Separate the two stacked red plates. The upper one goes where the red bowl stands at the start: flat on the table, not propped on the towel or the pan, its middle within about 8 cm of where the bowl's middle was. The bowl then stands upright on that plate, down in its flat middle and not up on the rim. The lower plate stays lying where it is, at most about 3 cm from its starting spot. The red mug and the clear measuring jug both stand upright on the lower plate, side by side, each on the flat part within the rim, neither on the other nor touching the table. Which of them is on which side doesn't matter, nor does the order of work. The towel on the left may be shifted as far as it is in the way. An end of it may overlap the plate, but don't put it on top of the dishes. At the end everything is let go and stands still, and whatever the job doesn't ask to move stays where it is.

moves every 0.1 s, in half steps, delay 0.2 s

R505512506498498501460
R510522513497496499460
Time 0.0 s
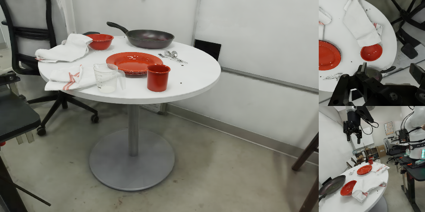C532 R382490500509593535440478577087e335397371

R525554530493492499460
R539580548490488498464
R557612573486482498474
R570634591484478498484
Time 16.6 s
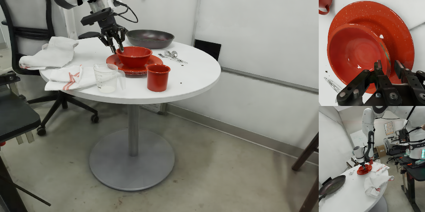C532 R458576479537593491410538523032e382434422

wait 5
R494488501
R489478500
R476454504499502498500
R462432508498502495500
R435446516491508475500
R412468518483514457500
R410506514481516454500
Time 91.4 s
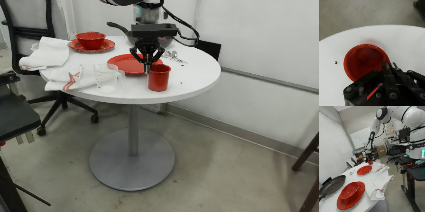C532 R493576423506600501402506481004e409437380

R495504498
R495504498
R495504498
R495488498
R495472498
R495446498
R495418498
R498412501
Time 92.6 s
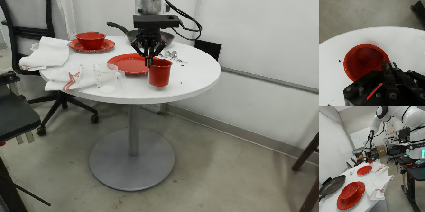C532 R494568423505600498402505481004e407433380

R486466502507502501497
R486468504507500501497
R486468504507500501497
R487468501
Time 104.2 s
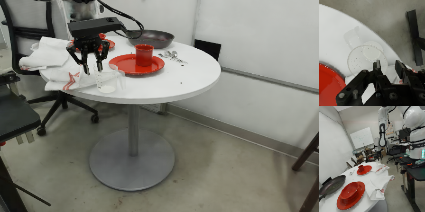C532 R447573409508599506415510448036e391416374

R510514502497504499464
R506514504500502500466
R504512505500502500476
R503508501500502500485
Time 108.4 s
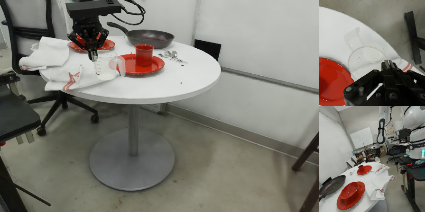C532 R448562409508600505415510449004e382409371

hold
hold
hold
hold
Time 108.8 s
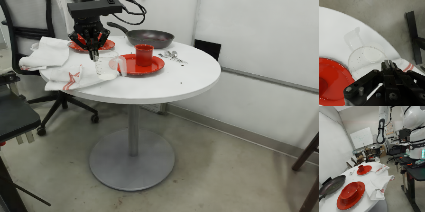C532 R449562409509599505415510449004e383409372

R501500513
R504500524
R512500560
R518500593
R526502631
R531504651
R538506661496504502497
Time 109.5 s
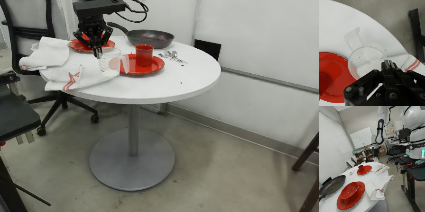C532 R451561421509599507415512448004e385411375

R542508661495504502497
R544512647494504501497
R545514633494504501497
R540524603493504499497
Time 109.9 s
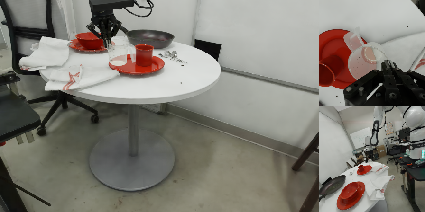C532 R455560446508599508416512448004e390416384

R535532578493504499497
R529550544493504499497
R522562521493504499497
R515560504493504499497
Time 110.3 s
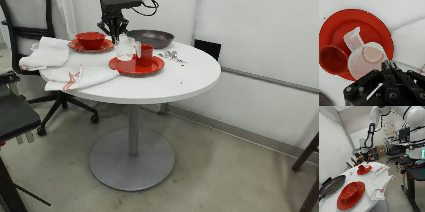C532 R458563462508599508415511448004e395423391

R513552499495504498497
R511534500497504497497
R512522501498504495497
R511510504498502495497
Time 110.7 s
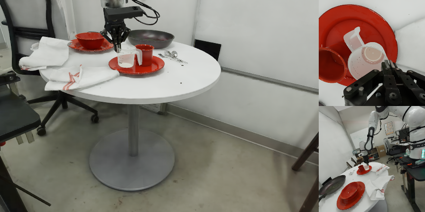C532 R459572462506600506415509448004e399428393

R508506503498502495497
R505506502
R506506499498502495497
R506506499498502495497
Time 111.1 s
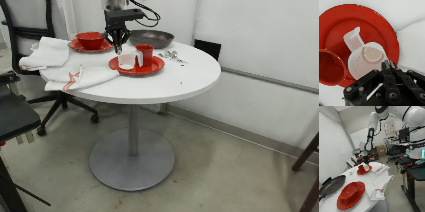C532 R460572462507600507415509448004e399429394

R506506499498502495497
R503506501
R501504502
hold
hold
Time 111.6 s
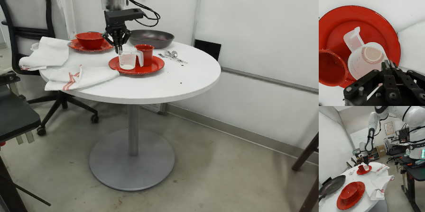C532 R460572462509599506415511449004e399429395

hold
hold
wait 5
R499502498499500503523
R499502498499500503523
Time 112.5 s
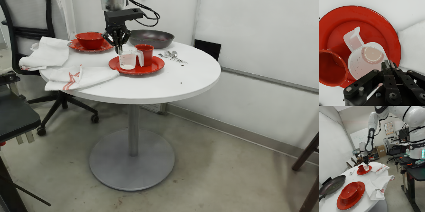C532 R460572462509599506415511449004e399429395

R499502498499500503521
R502496499500500500512
R505490502
R505486502
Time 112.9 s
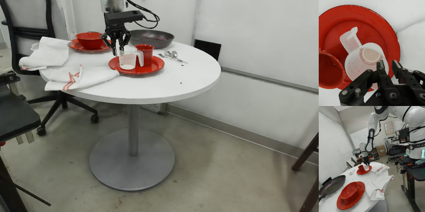C532 R460574462508600505414510449026e400430396

R503488501
R497490499
R495492498
R494494496
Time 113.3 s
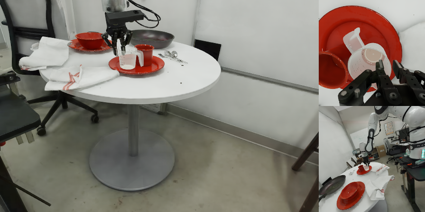C532 R461574462509599506414511449026e400430396

R494494496
R494494496
R491484495
R489476494
R487444491
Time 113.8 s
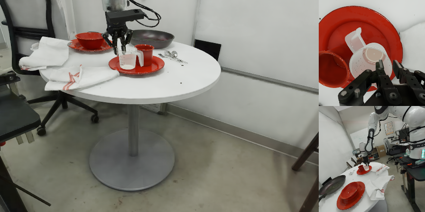C532 R461573463509599506414511449026e399429395

R485416487
R483390466499500503540
R479374448499500503540
R476380432499500503540
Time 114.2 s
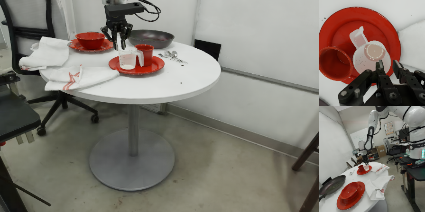C532 R461564463510599506415511449028e395424392

R473392426498502501540
R472416434500502500540
R473434444501500502532
R476456461501500502523
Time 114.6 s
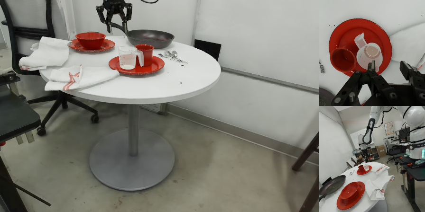C532 R460546454510599505415511449064e386414386

R482470471501500502514
R486484484501500502505
R490494492
R492498497
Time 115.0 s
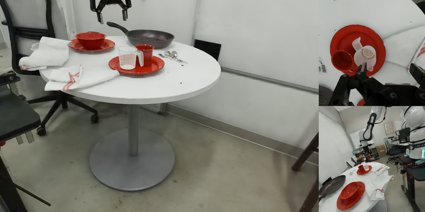C532 R458540449510599504415511449088e380409383

R496500500
hold
hold
hold
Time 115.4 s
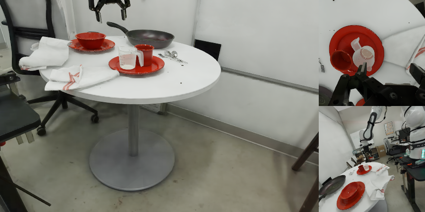C532 R457540449509599505415510448088e379408382

hold
hold
hold
hold
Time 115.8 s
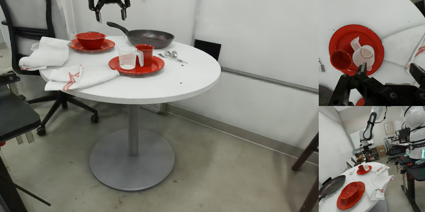C532 R457540449509599505415510449088e379408382

hold
hold
hold
hold
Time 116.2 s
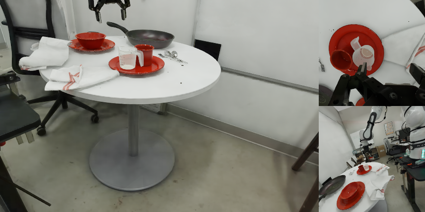C532 R457540449509599505415510449088e379408382

hold
hold
hold
hold
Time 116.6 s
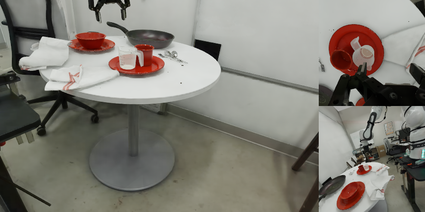C532 R457540449509599505415510449088e379408382

hold
hold
hold
hold
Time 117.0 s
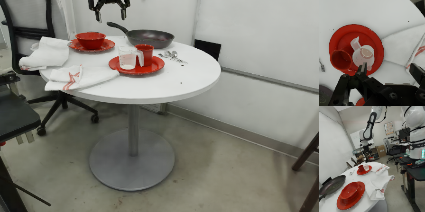C532 R457540449509599505415510449088e379408382

done
